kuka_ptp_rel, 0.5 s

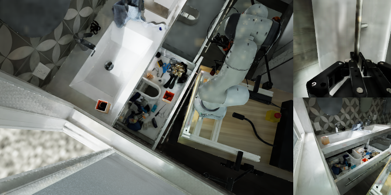R joints -78 33 -20 -129 81 122 -63, 78 -495 -117, 71 -10 -70, 68 -13 72, 11. Camera 303 345 1194, 7 -20 -98, -94 -33 0

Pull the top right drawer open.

PTP_REL {A1 -1.12, A2 0.18, A3 -1.06, A4 0.12, A5 -1.56, A6 -0.91, A7 -0.68}
GRIP(0.1)
